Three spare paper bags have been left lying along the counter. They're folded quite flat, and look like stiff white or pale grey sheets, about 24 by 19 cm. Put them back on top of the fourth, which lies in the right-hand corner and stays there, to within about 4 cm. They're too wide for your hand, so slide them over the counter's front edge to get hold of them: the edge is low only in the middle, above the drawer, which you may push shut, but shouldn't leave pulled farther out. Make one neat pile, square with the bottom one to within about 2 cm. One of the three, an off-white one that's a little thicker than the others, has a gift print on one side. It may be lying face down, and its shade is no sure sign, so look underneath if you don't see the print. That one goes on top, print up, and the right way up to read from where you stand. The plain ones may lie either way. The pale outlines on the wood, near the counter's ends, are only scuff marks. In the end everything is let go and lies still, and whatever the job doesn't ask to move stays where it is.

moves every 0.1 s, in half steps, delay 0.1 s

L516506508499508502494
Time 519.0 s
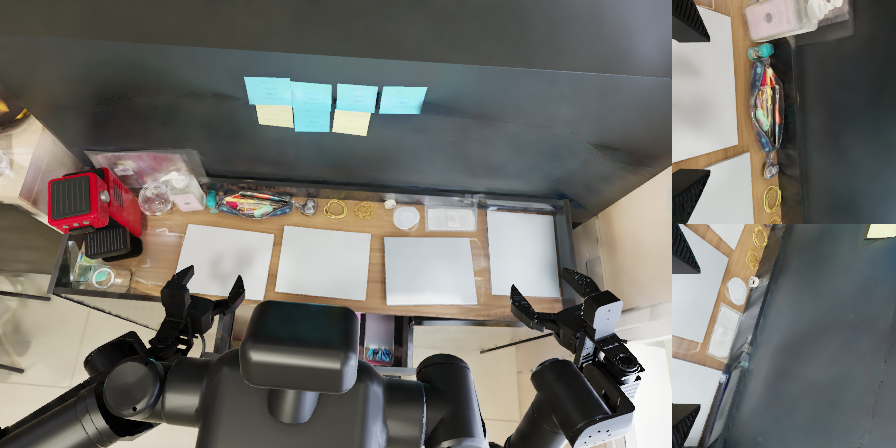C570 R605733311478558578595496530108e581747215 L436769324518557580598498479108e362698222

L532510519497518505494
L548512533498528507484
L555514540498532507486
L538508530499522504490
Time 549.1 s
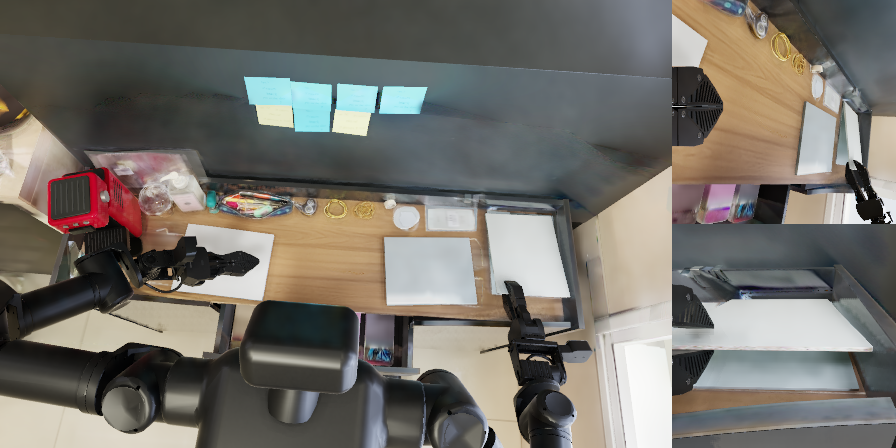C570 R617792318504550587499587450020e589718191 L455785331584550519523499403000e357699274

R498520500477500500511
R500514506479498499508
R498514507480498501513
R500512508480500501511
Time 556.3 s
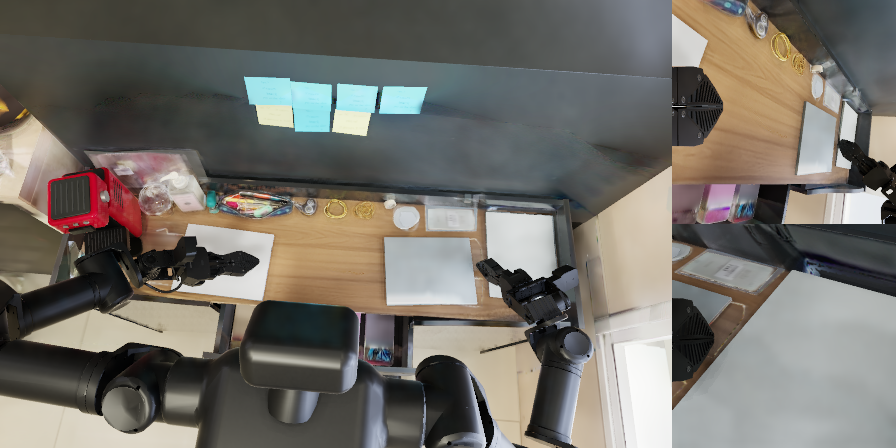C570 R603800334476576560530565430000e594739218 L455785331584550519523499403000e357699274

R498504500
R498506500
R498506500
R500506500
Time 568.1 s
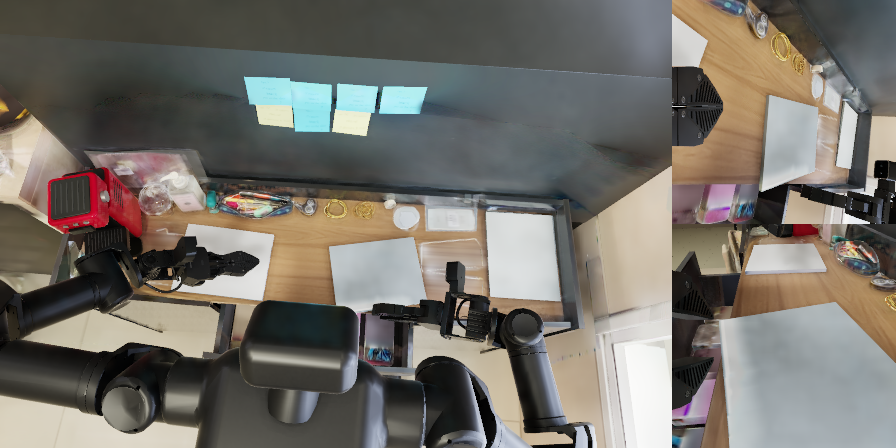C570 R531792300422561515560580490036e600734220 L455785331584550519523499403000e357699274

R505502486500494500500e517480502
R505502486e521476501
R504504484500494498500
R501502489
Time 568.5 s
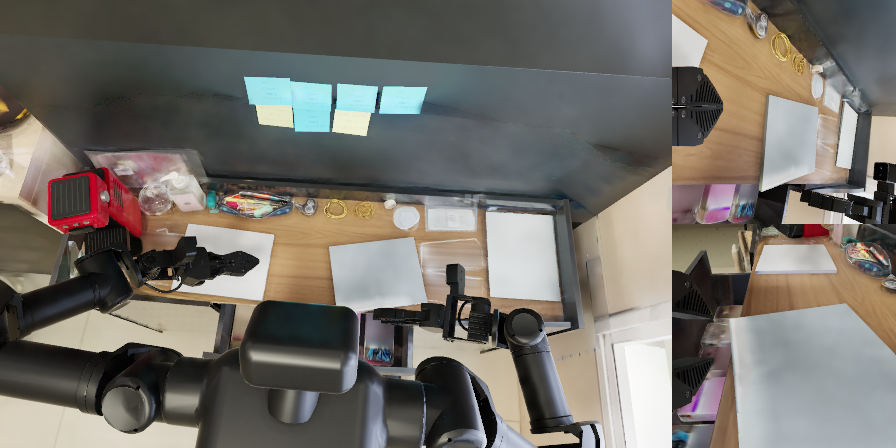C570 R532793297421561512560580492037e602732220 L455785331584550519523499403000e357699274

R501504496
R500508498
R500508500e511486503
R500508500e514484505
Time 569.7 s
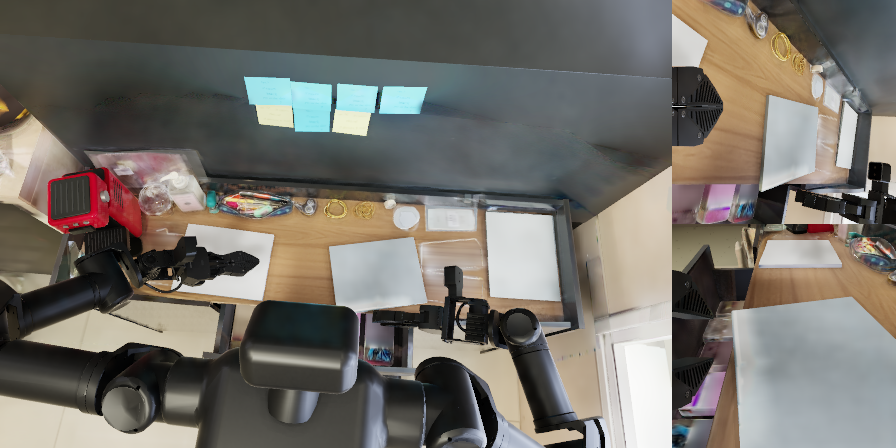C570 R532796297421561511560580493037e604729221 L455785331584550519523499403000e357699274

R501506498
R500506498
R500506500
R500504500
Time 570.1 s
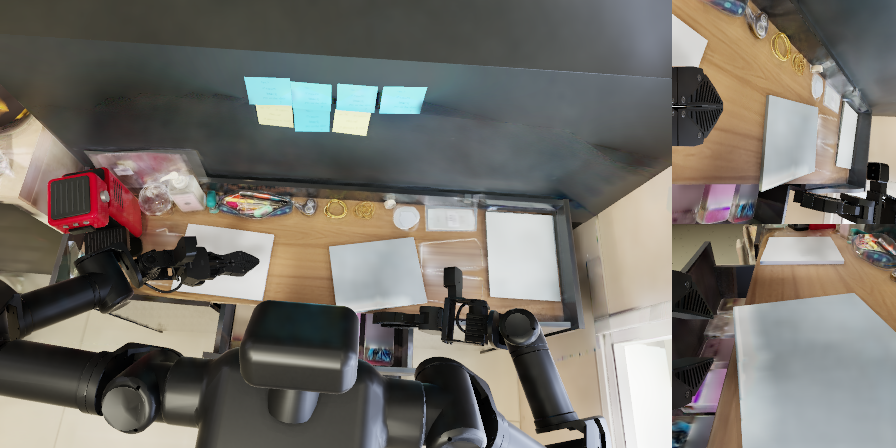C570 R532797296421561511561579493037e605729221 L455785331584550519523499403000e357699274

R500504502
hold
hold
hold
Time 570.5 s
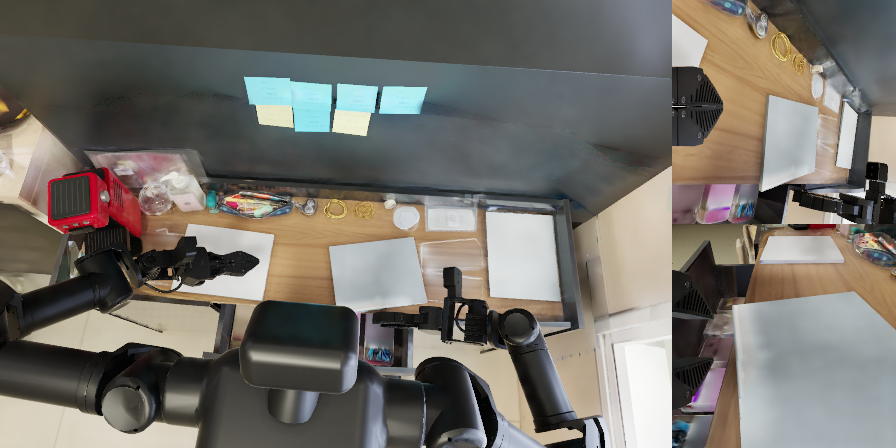C570 R532798296421561511560579493037e604729221 L455785331584550519523499403000e357699274

hold
R508500508500506500500
R517498518500510500500
R522496521498514500500
R516498515500510500500
R516498513500508498491
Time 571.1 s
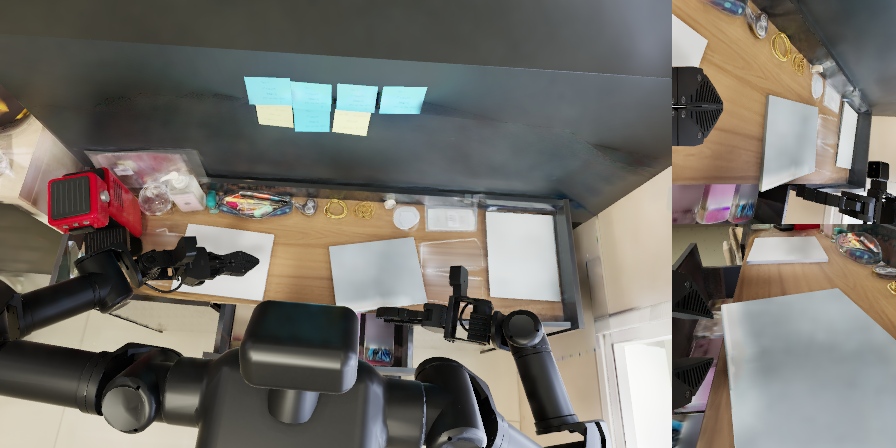C570 R535797300422561516560580489037e604729220 L455785331584550519523499403000e357699274

R517496518500510498491
R522496523500512498492
R522498523498514499500
R522496521498514500500
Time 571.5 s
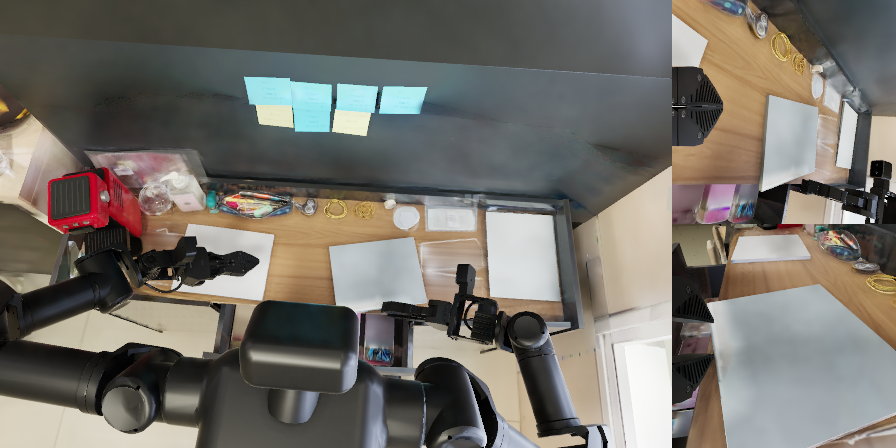C570 R538796304424562522559579483029e604729219 L455785331584550519523499403000e357699274

R519496518500512500500
R519498520500512498493
R519496520500512498493
R522496521500512500495
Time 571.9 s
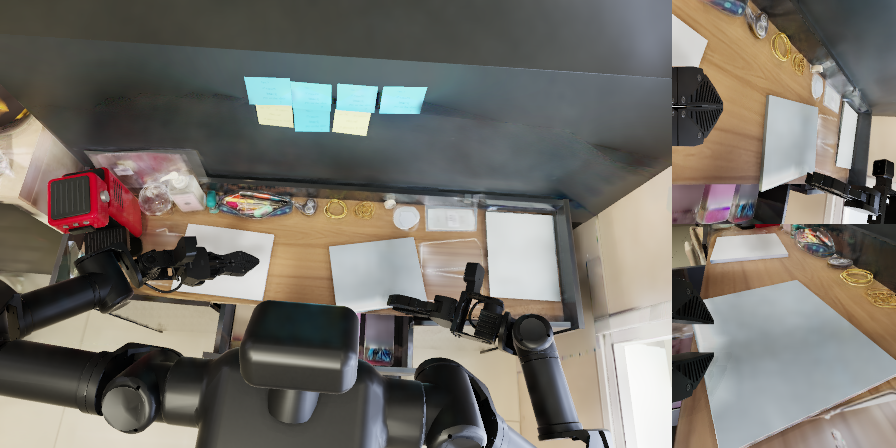C570 R542796307426562527558579479025e603729218 L455785331584550519523499403000e357699274

R522496521500514500500
R522496521500514498500
R517496518500512498500
R517494520500510500492
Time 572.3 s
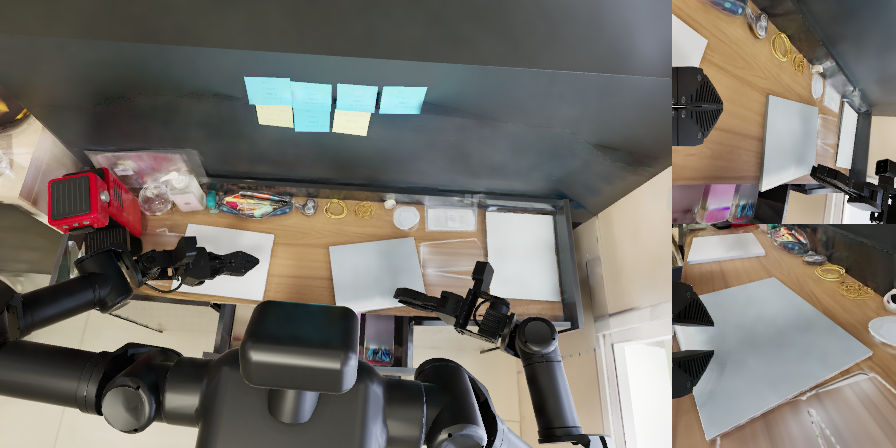C570 R546795312430563534557578473023e603729216 L455785331584550519523499403000e357699274

R517494520500512500492
R522496523500514498494
R520496522498512500500
R519494520500512500500
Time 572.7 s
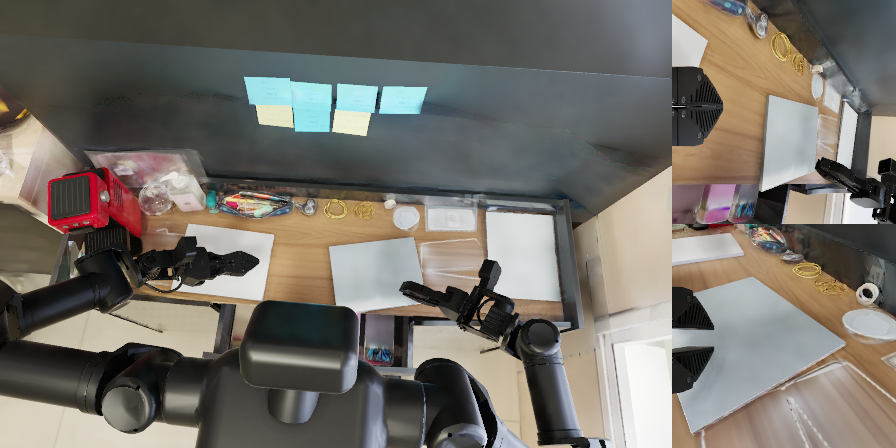C570 R549794316433563540554578468016e602729216 L455785331584550519523499403000e357699274

R521496519500512498500
R517494518500510500494
R517494520500510500494
R520496524500514498495
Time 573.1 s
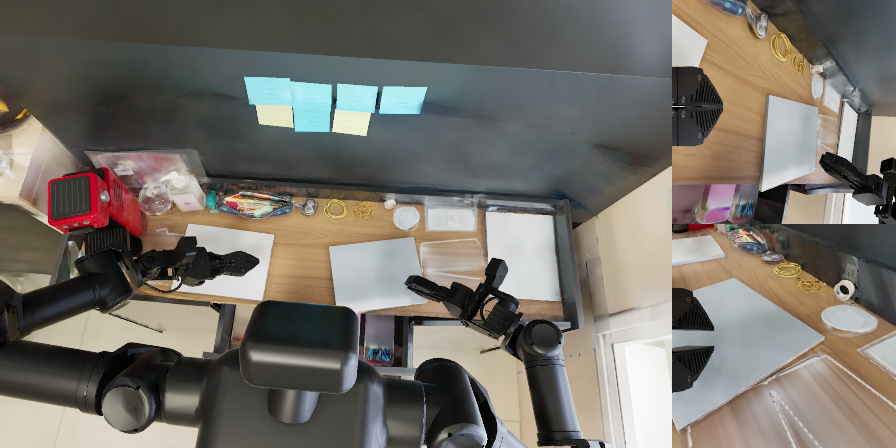C570 R553793320436563544552578464013e601729215 L455785331584550519523499403000e357699274

R522494523500514498500
R518492522500512500500
R517494520500510500500
R517494520500510500500
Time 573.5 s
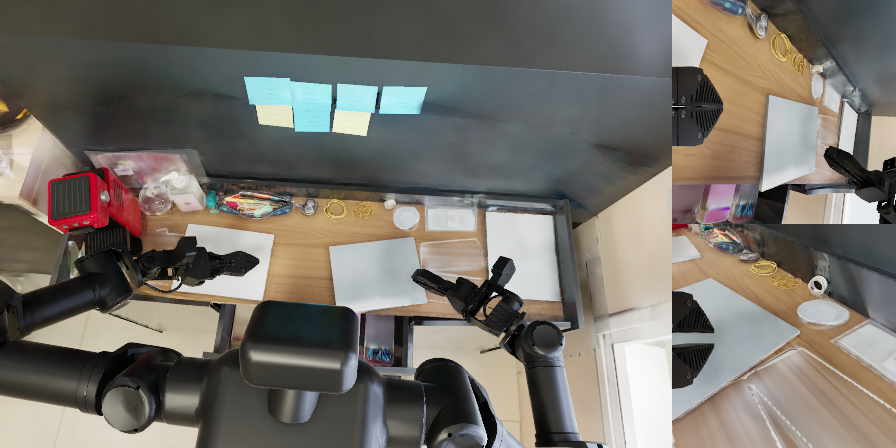C570 R557793324441564550549577459010e601730215 L455785331584550519523499403000e357699274

R520494522500512500500
R520494524500514500500
R518494522500512498500
R515492519501510498500
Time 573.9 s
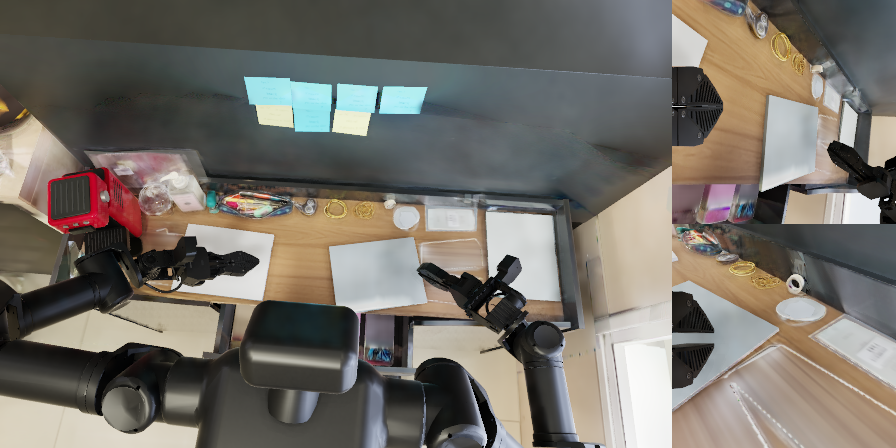C570 R561792329446565554546576454010e600731214 L455785331584550519523499403000e357699274

R513492517502508500500
R510496514500508500500
R509502512500506500490
R504506507500504500490
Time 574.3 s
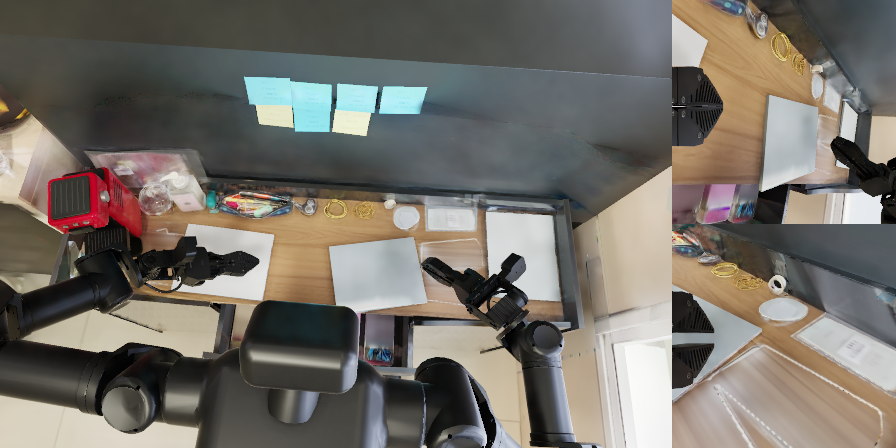C570 R564791332450565557543576452008e599732214 L455785331584550519523499403000e357699274

R506510507500504500495
R506510507
R508508506500504500500
R506506507
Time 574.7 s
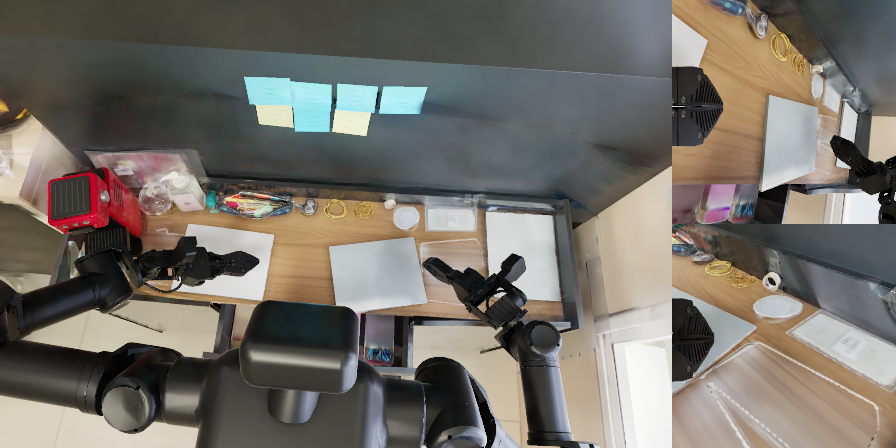C570 R565793333451565559542576451000e598733215 L455785331584550519523499403000e357699274

R503506505500504500500
R505506505
R503506503
R502506501
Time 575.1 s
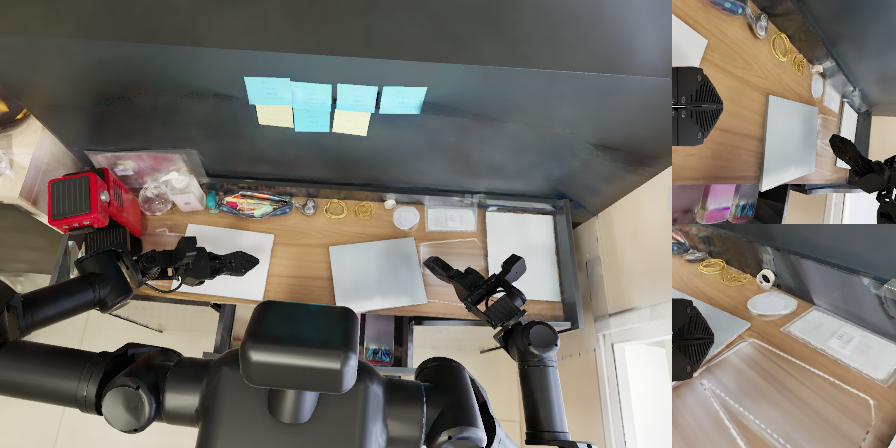C570 R566794334452565560541576450000e597734215 L455785331584550519523499403000e357699274

R500506502
R500506500
R500504500
R500504500
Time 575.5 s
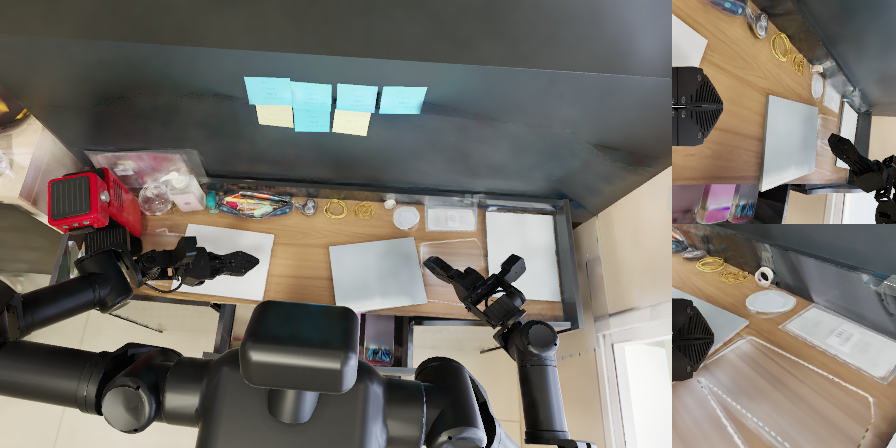C570 R566795334452565560541576450000e597734215 L455785331584550519523499403000e357699274

R500506500
R500506500
R500506500
R500506500
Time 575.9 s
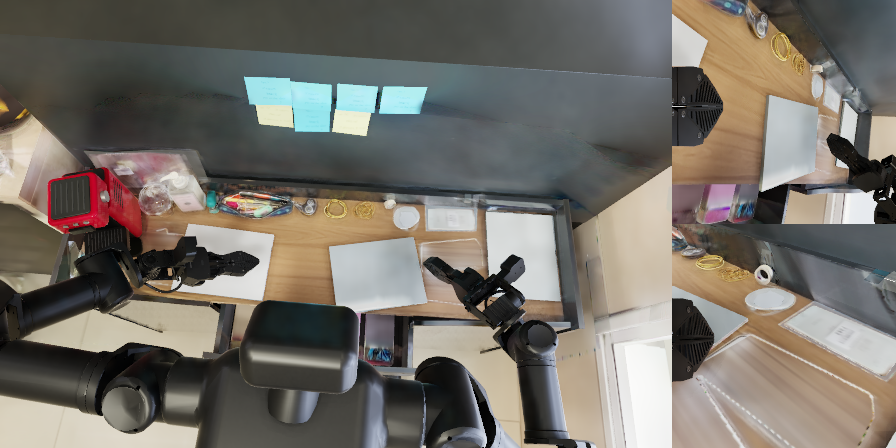C570 R566796334453565560541576450000e597735216 L455785331584550519523499403000e357699274

R500506500
R500506500
R500504500
R500504500
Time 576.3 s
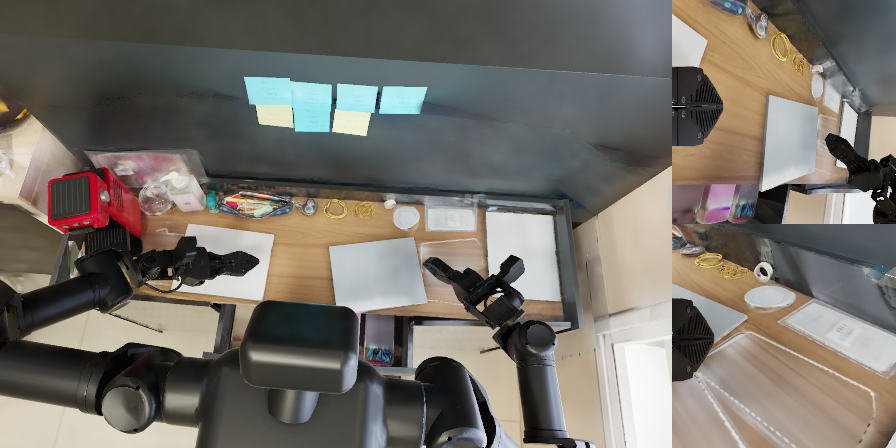C570 R566797334453565560541576450000e597735216 L455785331584550519523499403000e357699274

hold
hold
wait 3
R500506500
R500512500
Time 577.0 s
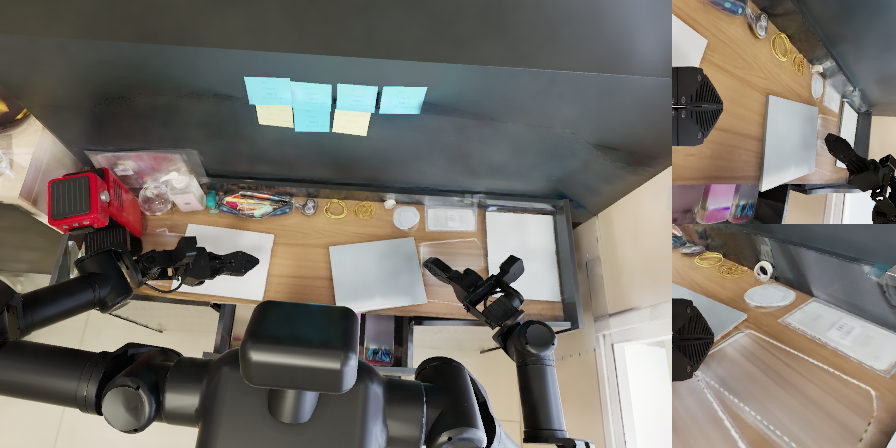C570 R566798334453565560541576450000e597735216 L455785331584550519523499403000e357699274

R500518500
R500520500
R498522499
R498522499
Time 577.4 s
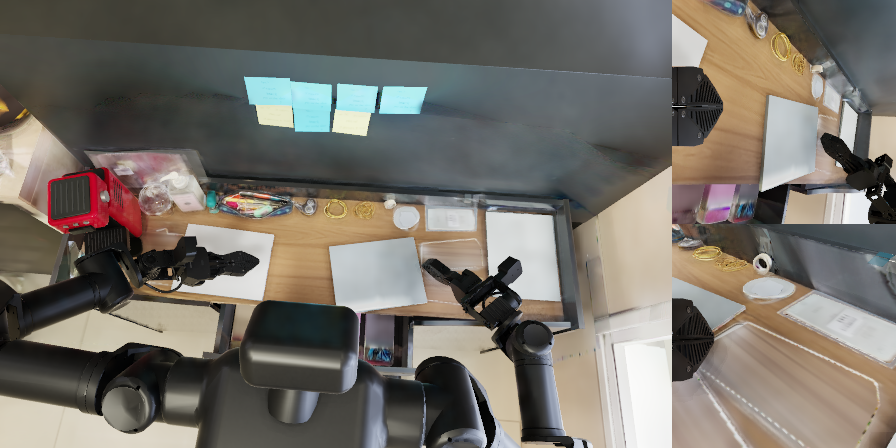C570 R566801334453565560541576450000e597736217 L455785331584550519523499403000e357699274

R487512497500496500500
R476502496500492502500
R470498495500490502500
R472500495500490500500
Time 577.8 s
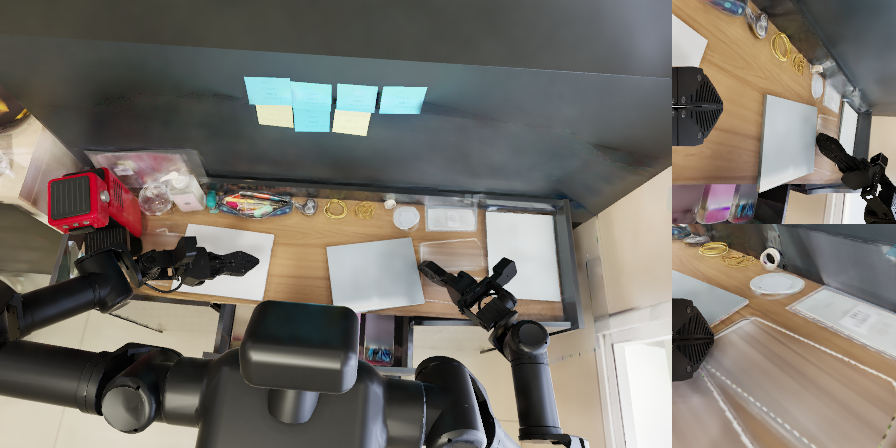C570 R563804334450564558542577452000e596737217 L455785331584550519523499403000e357699274

R472500495500490500500
R471498493502490500500
R471498491502488500500
R471498493500490500500
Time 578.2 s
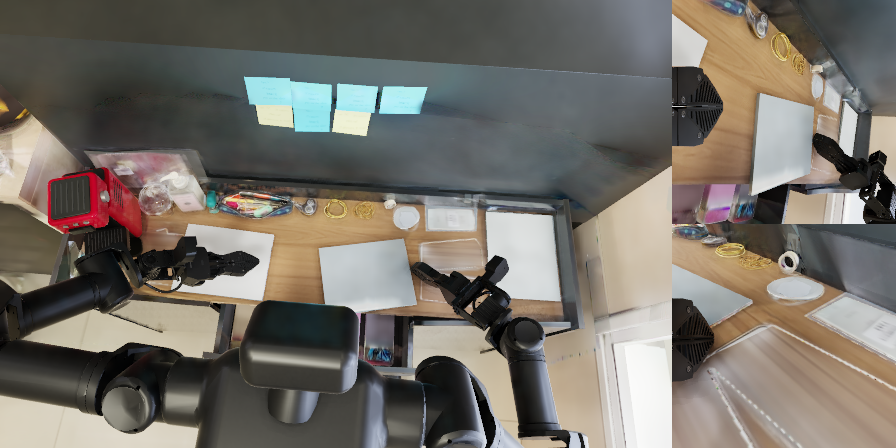C570 R557804332445564555546577456000e597737219 L455785331584550519523499403000e357699274

R476498494500492500500
R478498493500492500500
R480500495500492500500
R483498496502492500500
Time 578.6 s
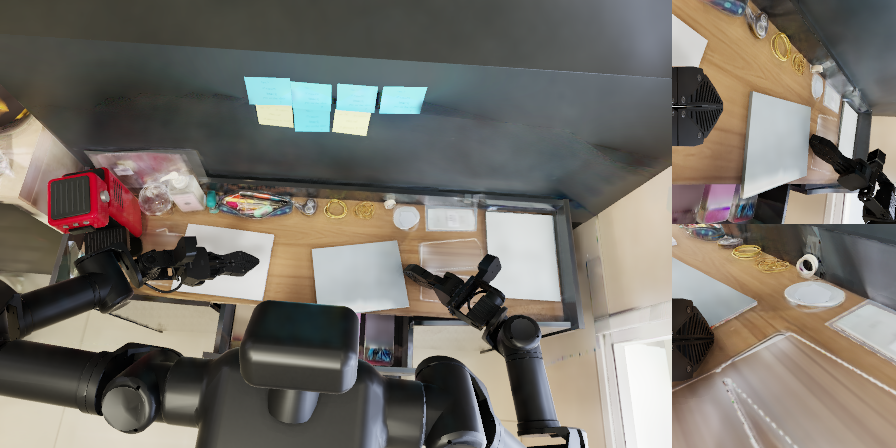C570 R553804331443563552547577458000e597737220 L455785331584550519523499403000e357699274

R484498496502492500500
R487500497
R487500497500496500500
R487498497500496500500
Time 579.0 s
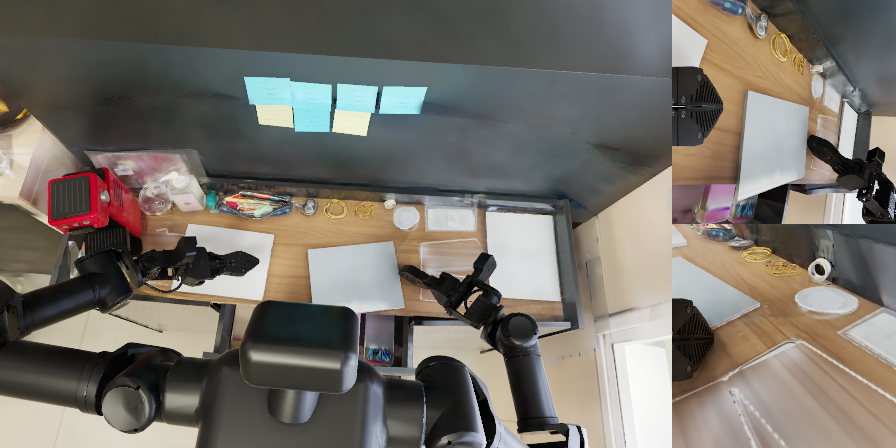C570 R550804330441563550549578460000e598737221 L455785331584550519523499403000e357699274

R489498497500494500500
R491498496
R493500498
R491500498500496498500
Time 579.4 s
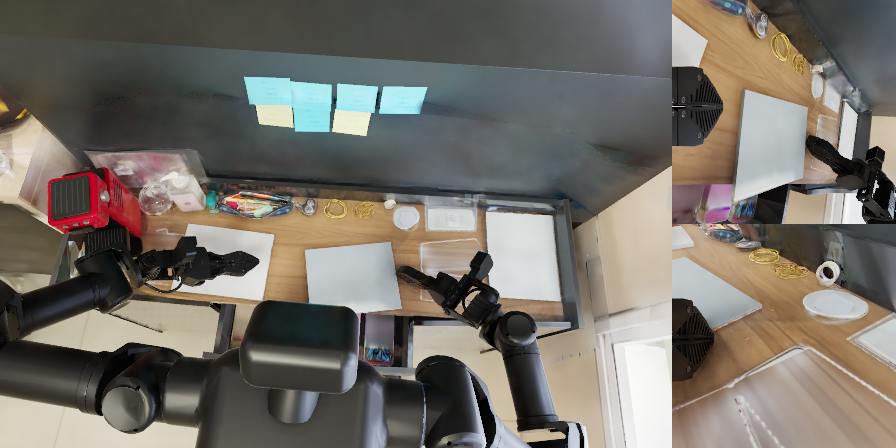C570 R548804330439563549550578461000e598737221 L455785331584550519523499403000e357699274

R491500498
R493498498
R493498498
R493500498500498500500
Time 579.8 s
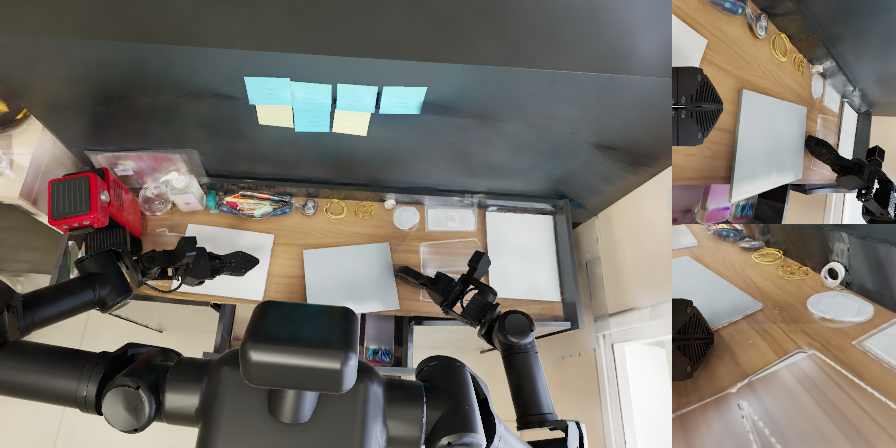C570 R547803330439563548551577462000e598737222 L455785331584550519523499403000e357699274

R493500498
R495500497500496500500
R495500497
R496502499
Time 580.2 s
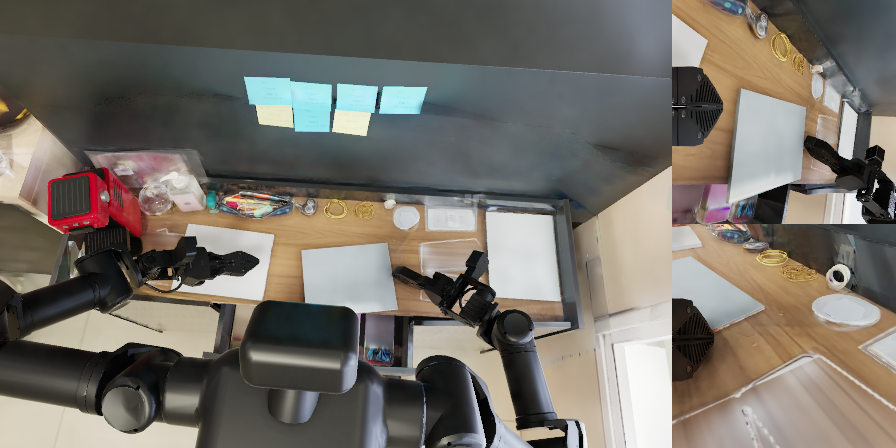C570 R546803329438563547551578463000e598737222 L455785331584550519523499403000e357699274

R496502499
R495500497500498500500
R495500497
R493500498500496500500
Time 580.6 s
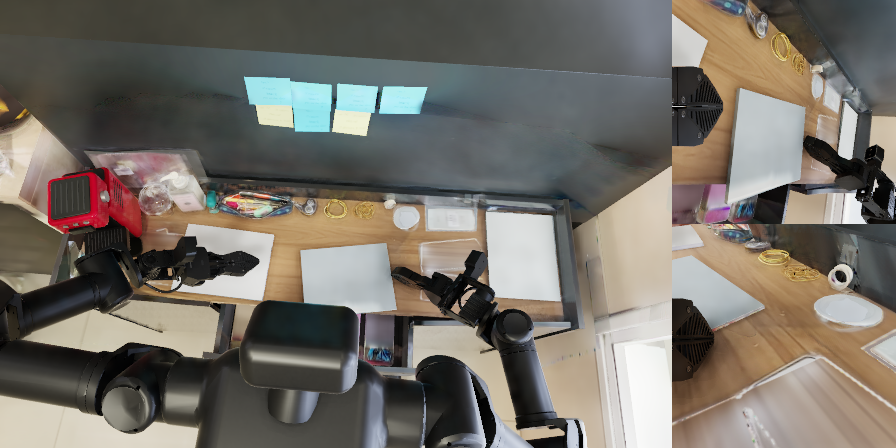C570 R545804329438563546551578463000e598737222 L455785331584550519523499403000e357699274

R495500497
hold
hold
hold
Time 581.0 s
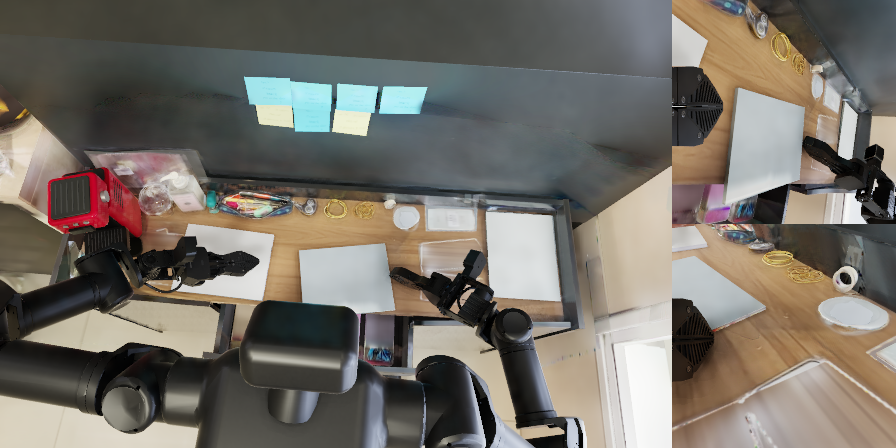C570 R544803329437563545551578464000e598737223 L455785331584550519523499403000e357699274

hold
R494500491
R487500481500496500500
R482500476500494500500
R481500474500494500500
R479498474500494502500
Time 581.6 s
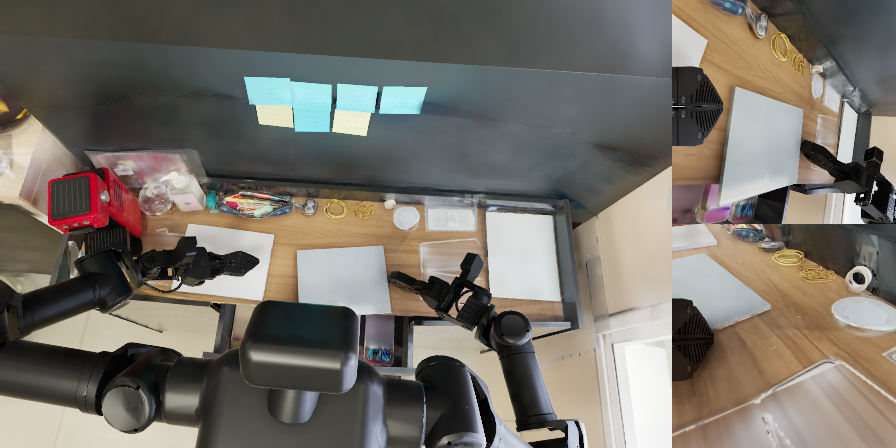C570 R542804325436563544553578465000e598737221 L455785331584550519523499403000e357699274

R478498477500494502500
R478500479
R476500479500494500500
R476500477500494500500
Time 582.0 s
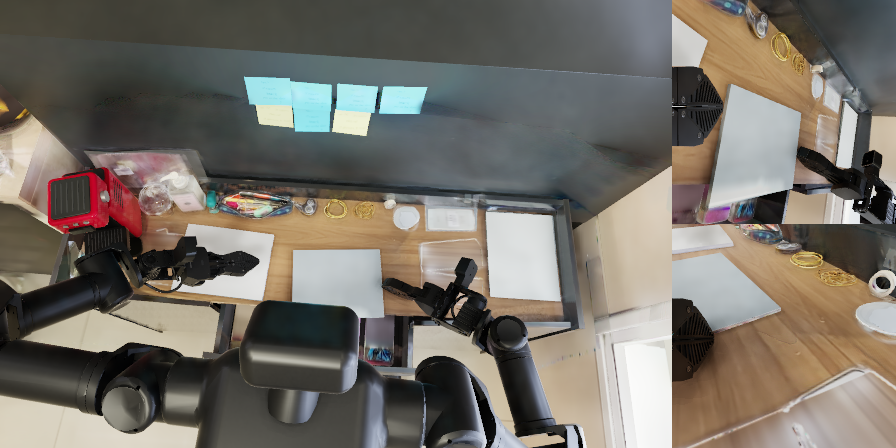C570 R537804320434563541554578468000e597736219 L455785331584550519523499403000e357699274

R476500477500494500500
R475500475500494502500
R476500477500492502500
R474500480500492500500
